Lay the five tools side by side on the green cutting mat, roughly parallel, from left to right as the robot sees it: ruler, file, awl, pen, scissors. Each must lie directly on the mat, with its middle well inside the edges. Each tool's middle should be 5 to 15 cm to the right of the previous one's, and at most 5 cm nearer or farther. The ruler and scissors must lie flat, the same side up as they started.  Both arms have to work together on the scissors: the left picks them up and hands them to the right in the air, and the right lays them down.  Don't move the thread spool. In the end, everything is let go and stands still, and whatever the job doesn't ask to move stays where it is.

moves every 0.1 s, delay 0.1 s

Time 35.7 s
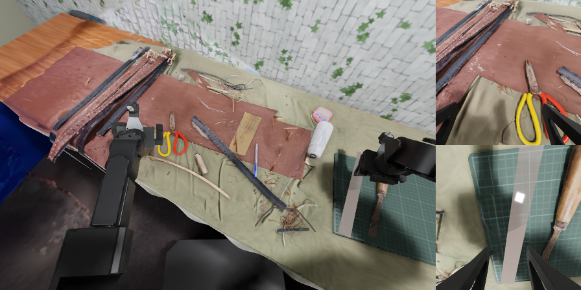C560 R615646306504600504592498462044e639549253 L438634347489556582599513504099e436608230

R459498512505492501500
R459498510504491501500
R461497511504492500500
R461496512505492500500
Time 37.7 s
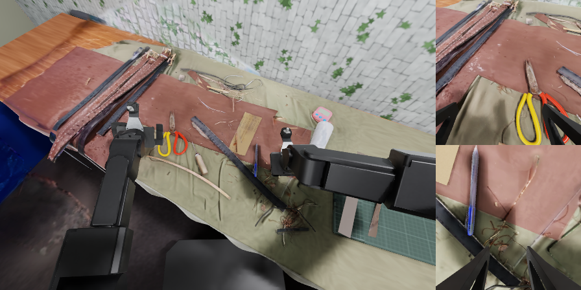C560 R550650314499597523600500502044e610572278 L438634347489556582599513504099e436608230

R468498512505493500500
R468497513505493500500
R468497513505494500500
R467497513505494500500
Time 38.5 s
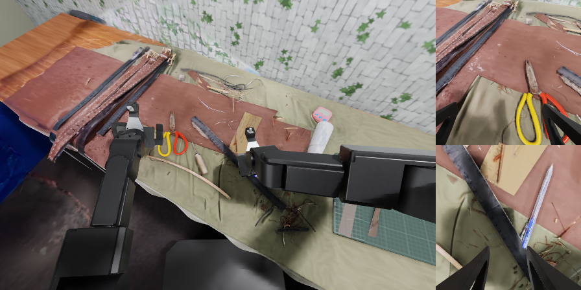C560 R526652317494596528599501516044e592578286 L438634347489556582599513504099e436608230

R467497514506493500500
R468497513505494500500
R468497514505494500500
R468497514506494500500
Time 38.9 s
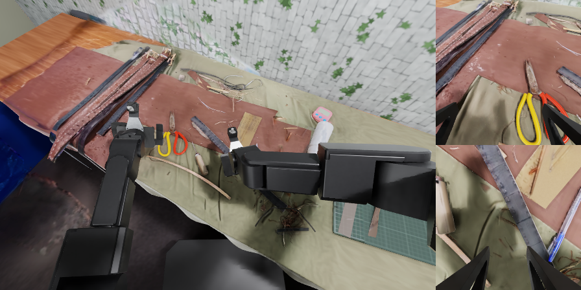C560 R513653319490594531597502525044e582579289 L438634347489556582599513504099e436608230

R469497514506494500500
R468497513505494500500
R469497514505494500500
R480496512504496500500
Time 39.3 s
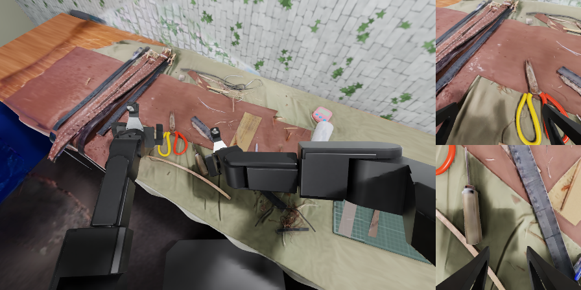C560 R501654320486593534595502532044e573580291 L438634347489556582599513504099e436608230

R485497512504497499500
R484497512505496499500
R483497513505496499500
R483494509504497501500
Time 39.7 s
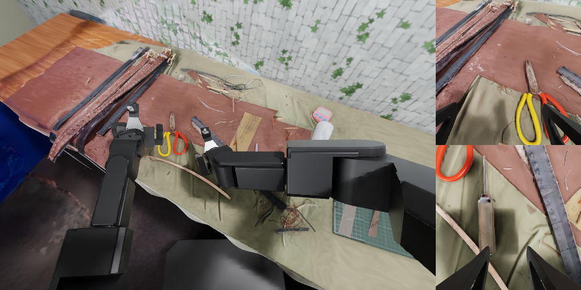C560 R494655322485592535593501536044e567580292 L438634347489556582599513504099e436608230

R488497510504498500500
R492499510503498499500
R491500509503498500500
R490499507503498500500
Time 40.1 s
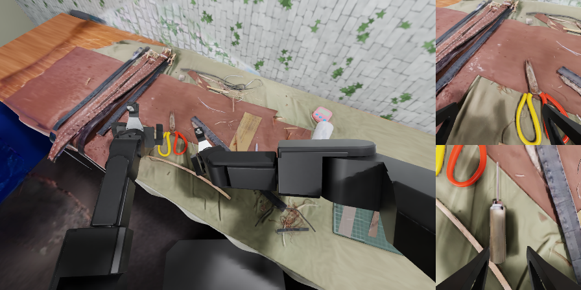C560 R490656323484592536592501538044e563580293 L438634347489556582599513504099e436608230

R493500506503498500500
R491500506503498500500
R493499506502498499500
R494498505
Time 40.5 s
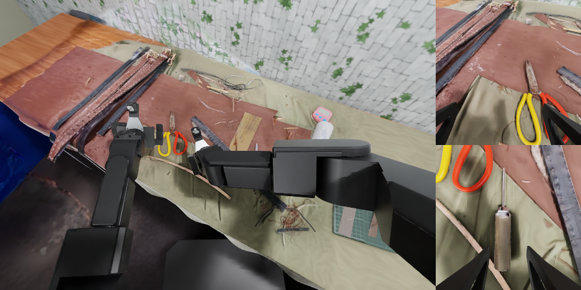C560 R488657324483591537592501540044e561581293 L438634347489556582599513504099e436608230

R496497504
R498497504
R498496504
R498496504
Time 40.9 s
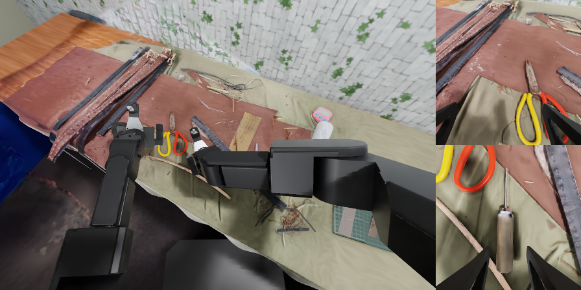C560 R487657324483591537592501540044e559581293 L438634347489556582599513504099e436608230

R497497503
R497497503
R498497503
R500498503
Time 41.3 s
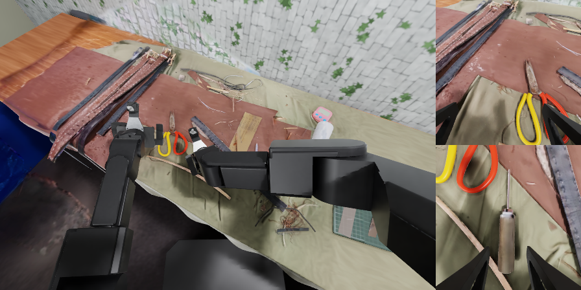C560 R486657324483591538591500541044e559581293 L438634347489556582599513504099e436608230

R501499502
hold
hold
R499504503501502501500
R497508505501503501500
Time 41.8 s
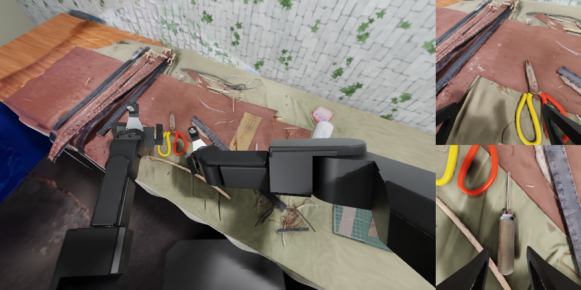C560 R486656325483591539591500541044e558580293 L438634347489556582599513504099e436608230

R497519503500503500500
R496525501
R500527494497503500500
R503522493497503499500
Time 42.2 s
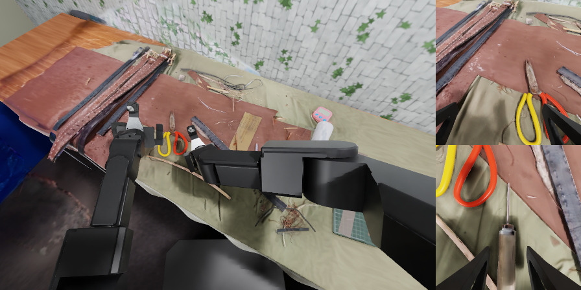C560 R484660329482589542592499540044e555581292 L438634347489556582599513504099e436608230

R503513494498502500500
R500508494
R499506492497501501460
R499506492497501501460
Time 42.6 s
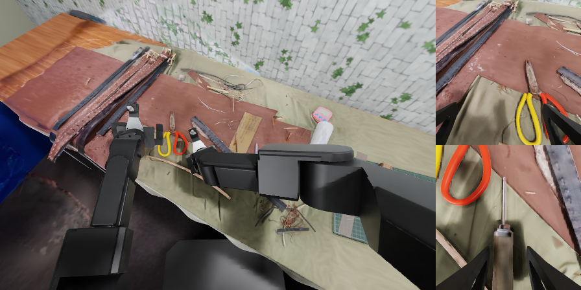C560 R485663329484589542592498539037e554583291 L438634347489556582599513504099e436608230

R499506493498501501471
R499506493498501501479
R500506493498501500479
R500506493498501500479
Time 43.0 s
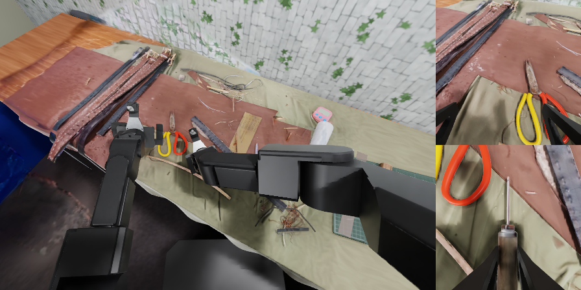C560 R485663329483589542592499539023e554583291 L438634347489556582599513504099e436608230

R499495493
R499485493
R497470495
R498459500
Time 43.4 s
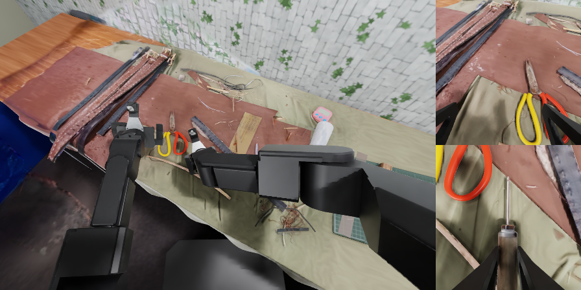C560 R485661326485591539593500536023e555582291 L438634347489556582599513504099e436608230

R499468508502498501490
R497481509503498502490
R499494503
R500496502
